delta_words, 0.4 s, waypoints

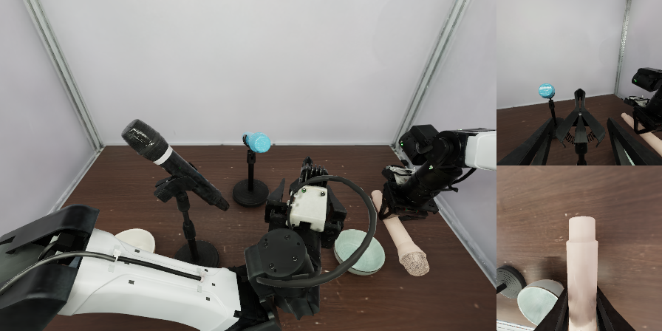R 343 495 411, -16 97 16, 98 17 -4, 32. L 100 321 327, 21 -12 97, 98 3 -21, 74. Camera 581, 0 63 77, 100 0 0

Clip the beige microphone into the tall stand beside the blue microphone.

R up 15 away 2 tipaway 2 close 32 L right 0 open 1
